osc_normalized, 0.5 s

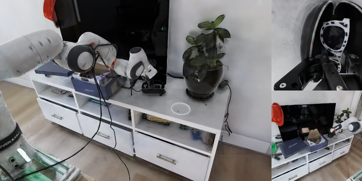R 833 -177 47, 40 -9 -91, 86 39 34, 27. Camera -140 -647 722, 71 45 -54, 49 -87 -7

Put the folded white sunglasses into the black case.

[0.001, -0.004, -0.001, 0.000, 0.000, 0.000, 1.00]
